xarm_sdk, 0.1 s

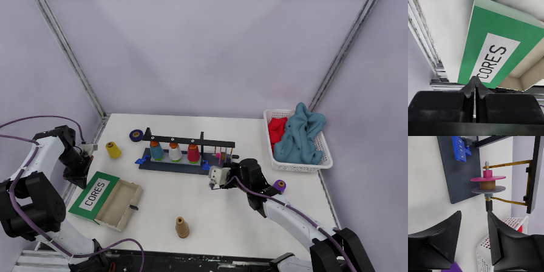R 351 -148 119, 68 49 -54, 68 -14 72, 45. L 260 428 114, 1 0 -100, 3 -100 0, 0. Camera -73 -54 849, 63 3 -77, 5 -100 0
right.set_servo_cartesian([351.3, -148.5, 119.5, 127.0, -25.4, 108.0])
right.set_gripper_position(418)
left.set_servo_cartesian([260.1, 427.9, 113.8, -179.8, -0.7, 1.7])
left.set_gripper_position(0)

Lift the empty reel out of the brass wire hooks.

right.set_servo_cartesian([360.3, -176.9, 120.2, 124.4, -21.5, 110.8])
right.set_gripper_position(424)
